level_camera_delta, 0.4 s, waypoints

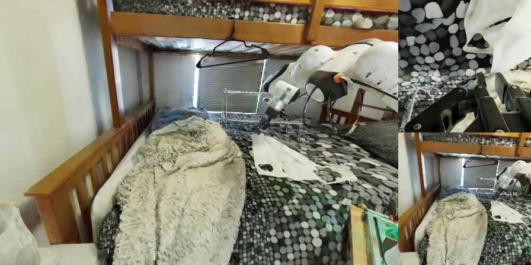R 380 354 1011, -43 90 3, -13 -3 -99, 19. Camera 480, 1 35 94, 100 -4 0

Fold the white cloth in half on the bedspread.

R510460470499500501561
